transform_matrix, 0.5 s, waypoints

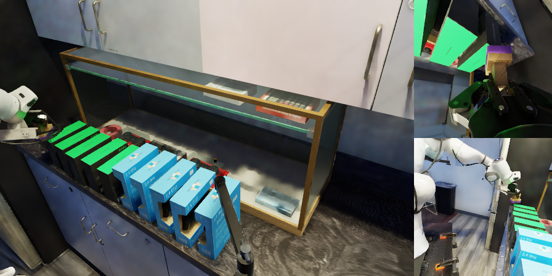R 713 201 222, 70 10 -71, -12 99 2, 23. Camera -252 -552 793, 83 8 -56, 6 -100 -6
matrix: -0.708 -0.124 0.695 0.713 -0.075 0.992 0.100 0.201 -0.702 0.019 -0.712 0.222; gripper: 0.023

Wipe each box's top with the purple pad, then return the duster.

matrix: -0.706 -0.121 0.698 0.715 -0.083 0.993 0.089 0.199 -0.703 0.005 -0.711 0.220; gripper: 0.000
